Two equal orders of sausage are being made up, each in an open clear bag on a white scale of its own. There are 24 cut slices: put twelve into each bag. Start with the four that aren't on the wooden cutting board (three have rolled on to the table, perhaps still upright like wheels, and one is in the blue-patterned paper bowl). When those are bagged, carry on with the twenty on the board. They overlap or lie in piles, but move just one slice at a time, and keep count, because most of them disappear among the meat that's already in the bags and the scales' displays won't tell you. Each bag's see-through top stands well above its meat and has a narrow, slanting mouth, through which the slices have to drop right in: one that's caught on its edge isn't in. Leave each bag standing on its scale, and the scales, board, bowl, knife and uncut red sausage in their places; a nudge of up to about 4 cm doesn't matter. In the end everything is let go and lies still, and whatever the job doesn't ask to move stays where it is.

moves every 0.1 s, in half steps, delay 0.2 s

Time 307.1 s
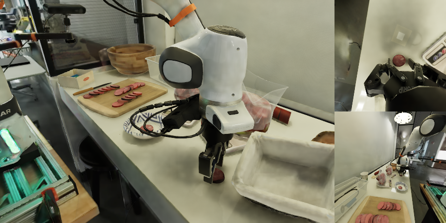C528 R526606350500600500553500585067e449460385

hold
R498496504
R497496502
R496496501
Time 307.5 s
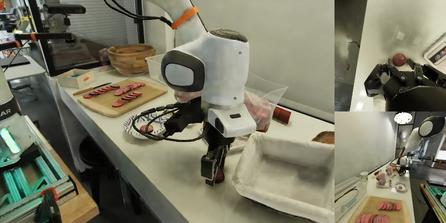C528 R527607350500600500553500585067e450461385

R496496501
R496496501
R496496501
R496496501
R496496501
R496496501
R496496501
R496496501
R496496501
R494496502
R494496502
R494498502
R496498501
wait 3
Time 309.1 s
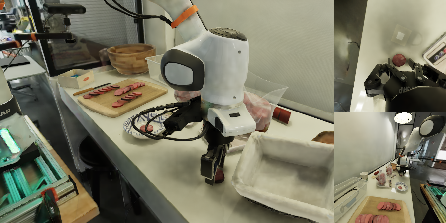C528 R527606350500600500553500585067e450461385

hold
R500500500498500501460
R500500500498500501460
R500484500497500500460
R500468500497500500460
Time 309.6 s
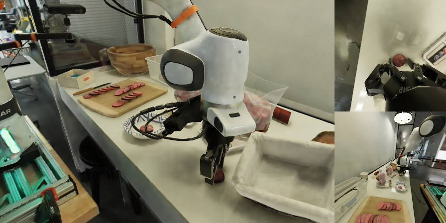C528 R527606350500600500553500585059e449460385

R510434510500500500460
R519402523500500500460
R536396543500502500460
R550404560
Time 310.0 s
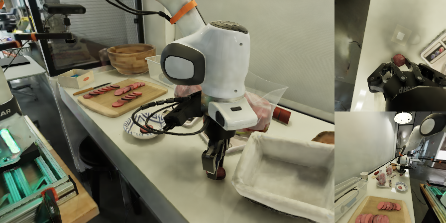C528 R528602351500600500552500585046e447458386

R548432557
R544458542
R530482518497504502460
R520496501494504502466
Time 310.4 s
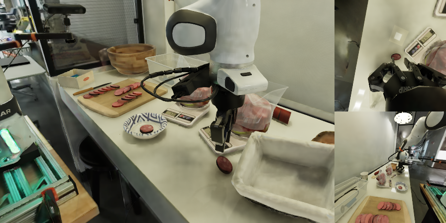C528 R533588359501600502552498586038e442452387

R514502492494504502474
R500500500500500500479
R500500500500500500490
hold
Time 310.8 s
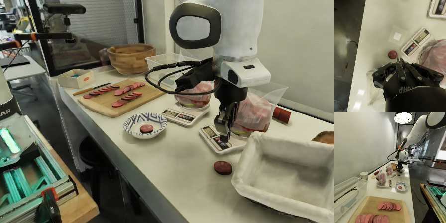C528 R534586361501600502552498585010e441452388

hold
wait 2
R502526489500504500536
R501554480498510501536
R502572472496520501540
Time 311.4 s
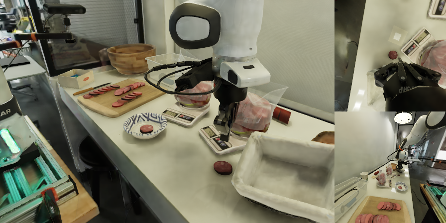C528 R534586361501600502552498585002e441452388

R506584467493532500540
R513562476493528497540
R519536489493520497532
R525518497495512496522
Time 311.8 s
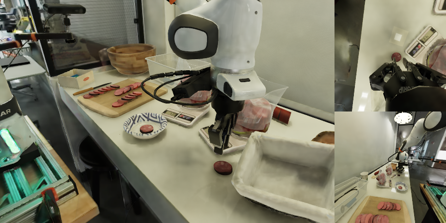C528 R531592358498600502558499581038e444454387

R528508502497510495512
R527508500497508495500
R524510500497506495500
R522510499497504495500
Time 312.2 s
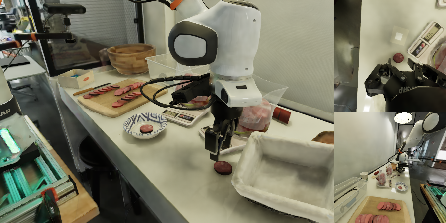C528 R531594357498600501562500578065e445456388

R522510499497504495500
R522512499498504497500
R516512498
R510512498
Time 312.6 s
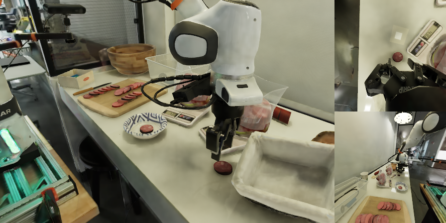C528 R532594357499600501563500577064e445456388

R505508497
hold
hold
R500496500
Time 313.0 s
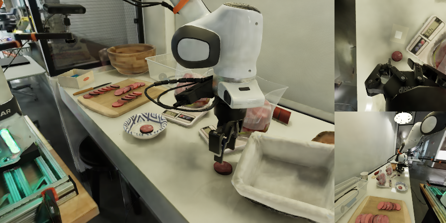C528 R534596357500600500564500577064e446458389

R498494501
R498496501
R497496500
R497496500
R497496500
R497496500
R497496500
R497496502
R497496502
R497496502
R497498502
R496498501
R494500502
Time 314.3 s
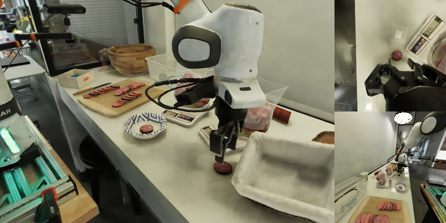C528 R535596357500600500564500577064e447458389

R494500502
R494500502
R494520502
R494536502
R496548501
R499548496
R504548492
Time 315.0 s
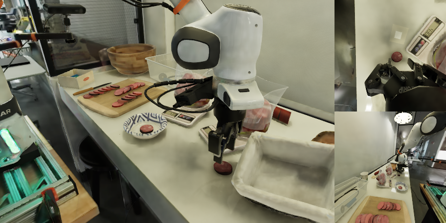C528 R534597358499600501564500576064e447458389

R509546489495498496500
R512540489495496496500
R515536490495496496500
R516534491495496496500
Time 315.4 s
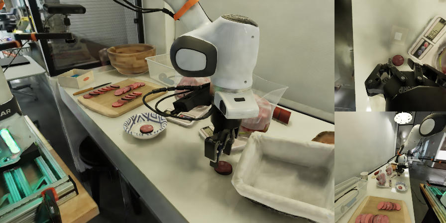C528 R532601358498600502566500576064e448460388

R517530490497496495500
R517528490497496495500
R519526489497496495500
R519524489497496495500
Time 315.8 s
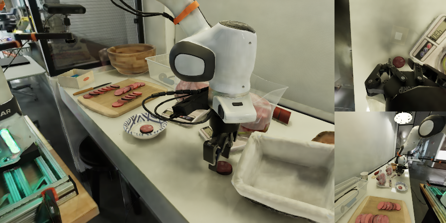C528 R531604359498600501566500575064e449462389

R519524489496496498500
R519522489496496498500
R519522489496496498500
R520522491496496498500
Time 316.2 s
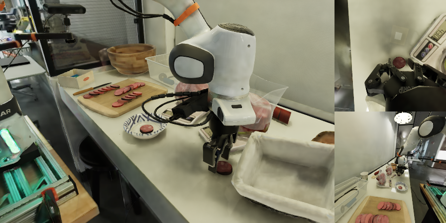C528 R531605358498600502566500575064e450462389

R520522491498496497500
R520520491498496497500
R517518490498496497500
R516516491496496498500
